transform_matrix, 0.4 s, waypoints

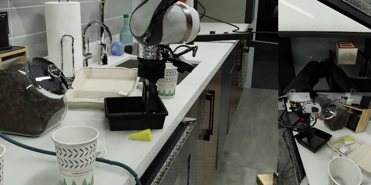R 391 396 26, 0 6 -100, -100 -8 0, 47. Camera -614 445 385, 96 -2 -28, -2 -100 0
matrix: 0.082 -0.997 -0.002 0.391 -0.994 -0.082 0.065 0.396 -0.065 -0.003 -0.998 0.026; gripper: 0.047

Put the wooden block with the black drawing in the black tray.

matrix: 0.065 -0.998 -0.006 0.403 -0.995 -0.065 0.071 0.400 -0.071 0.002 -0.997 0.086
